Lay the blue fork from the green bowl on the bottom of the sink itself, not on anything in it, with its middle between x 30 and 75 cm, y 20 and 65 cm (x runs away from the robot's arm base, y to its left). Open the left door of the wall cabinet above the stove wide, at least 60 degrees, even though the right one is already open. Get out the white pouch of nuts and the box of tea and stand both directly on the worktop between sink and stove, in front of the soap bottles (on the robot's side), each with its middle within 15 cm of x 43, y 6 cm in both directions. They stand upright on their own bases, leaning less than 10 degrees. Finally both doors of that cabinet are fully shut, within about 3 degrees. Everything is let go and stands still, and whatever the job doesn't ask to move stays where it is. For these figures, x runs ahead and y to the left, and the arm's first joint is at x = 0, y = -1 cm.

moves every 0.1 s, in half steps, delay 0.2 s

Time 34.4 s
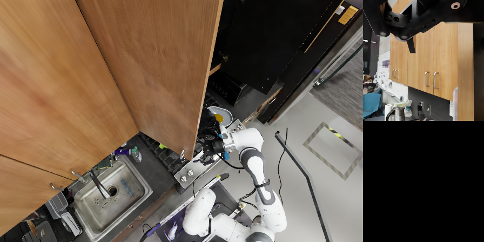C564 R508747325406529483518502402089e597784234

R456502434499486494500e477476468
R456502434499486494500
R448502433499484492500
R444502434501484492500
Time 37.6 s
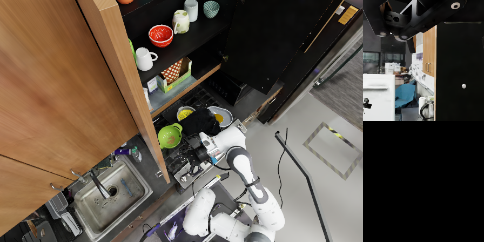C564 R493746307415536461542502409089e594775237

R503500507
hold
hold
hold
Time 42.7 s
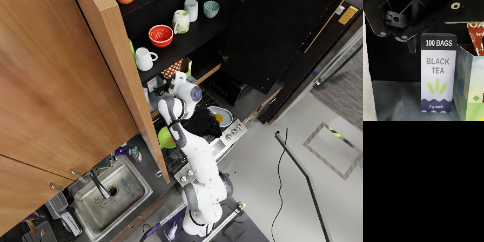C564 R467745432445558559428502431089e527727279

R497500504
hold
R504500501
hold
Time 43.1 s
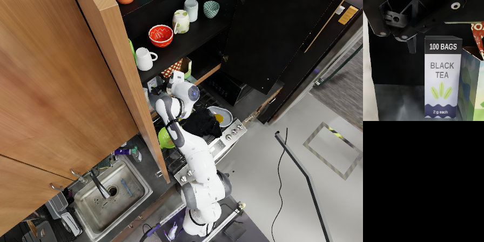C564 R465744432444558560427501431089e526727279

hold
hold
hold
hold
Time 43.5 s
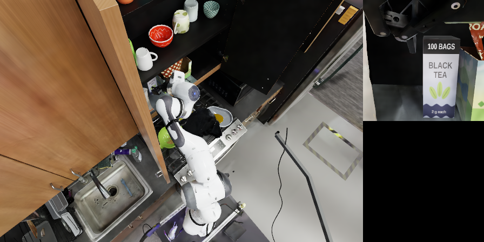C564 R466744433445558560427501432089e525727280

hold
R489502508507502507500
R476504521512502512500
R464512535519504517500
R456522548525506518500
R457526552520506511500
R461528551515504505500
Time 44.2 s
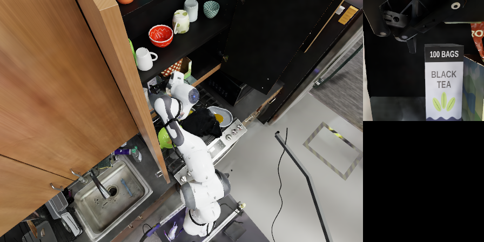C564 R462742435441549564426498433089e524728280

R468520546510502500500
R477506541510502500500
R484500536509502497500
R489498533507500497500
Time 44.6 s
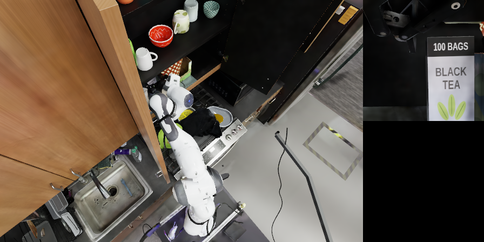C564 R455746441439541568425498434089e516729284

R491500529505500495500
R493502529
R496504526
R496506526
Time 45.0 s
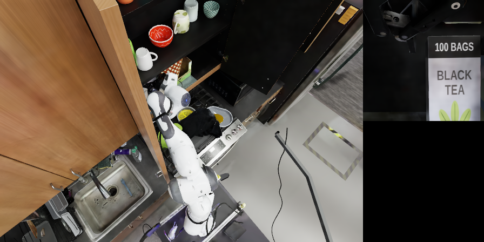C564 R452746444440539570424499435089e512730286

R494508525
R497508520
R499508516
R502506512
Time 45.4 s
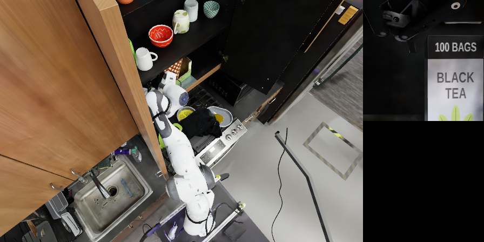C564 R450745447441538571423500436089e509731288

R505506509
R507506507
R505506507498496498460
R505506507498496498460
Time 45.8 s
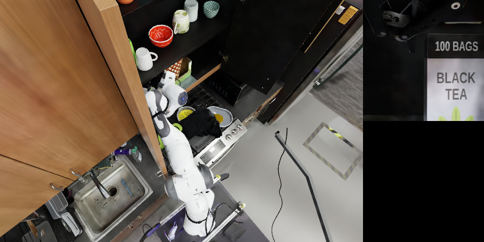C564 R450746448441539571423501436089e508732289

R501504504500498498460
R498502502500498500460
R496502499500500500460
R498502500500500500460
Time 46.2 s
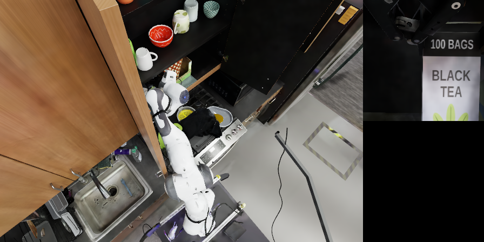C564 R451746448440540570424501435065e508732289

R498502500500500500460
R498502500500500500460
hold
hold
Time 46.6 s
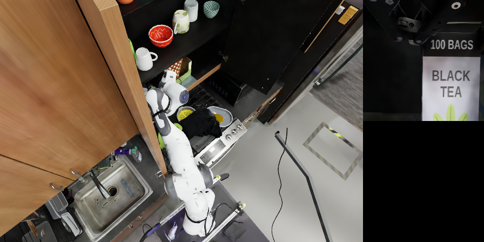C564 R451746448440539570425501434063e508732289

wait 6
R518492479
R535482457500496500490
R553480436500492500490
R569476414500488502490
R568476406499488504490
R566478395499484504490
R561484388501482504490
